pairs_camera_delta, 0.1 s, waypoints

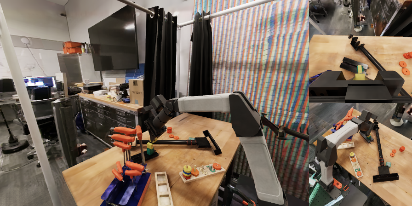R -2 195 672, -48 63 61, 66 -20 72, 28. Camera 470, -2 -97 -24

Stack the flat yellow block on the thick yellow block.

position x=-14 y=+1 z=+11 rotation rx=+2.1 ry=-0.7 rz=+2.3 grip=-11
